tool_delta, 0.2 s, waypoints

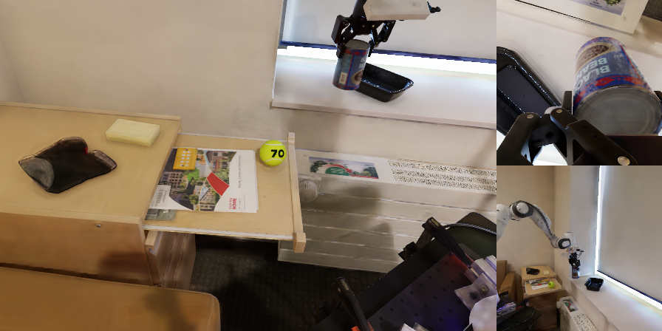R 293 306 835, -1 98 22, -98 3 -17, 74. Camera 458, 4 64 77, 100 -7 0

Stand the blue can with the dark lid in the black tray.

R472471498497502503460
